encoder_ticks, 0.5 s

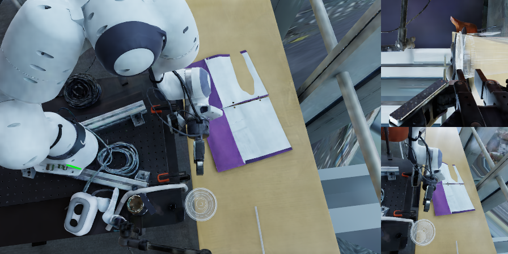R joints 19 45 1 -123 -68 85 80, 411 -123 118, -7 -100 0, -1 0 -100, 19. Camera 371 -241 913, 3 32 -95, 100 -10 0
2262,2563,2055,646,1280,3011,2953,19

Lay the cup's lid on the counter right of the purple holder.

2243,2552,2037,623,1253,3031,2958,20
